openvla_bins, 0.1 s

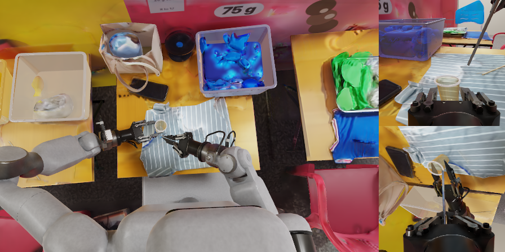R -93 41 1027, -79 -24 56, -20 97 13, 4. L -122 6 1178, 90 -22 39, 30 94 -17, 43. Camera 1231, 0 -18 -98

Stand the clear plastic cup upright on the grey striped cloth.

128 128 128 128 128 128 0 128 128 128 128 128 128 116
